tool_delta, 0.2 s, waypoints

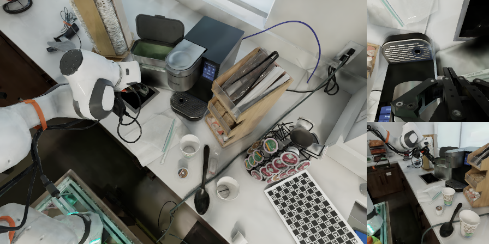R -156 622 468, 33 85 42, -75 -3 66, 1. Camera 1166, 0 89 45, 100 0 0

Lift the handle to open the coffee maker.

R463455475496486491501
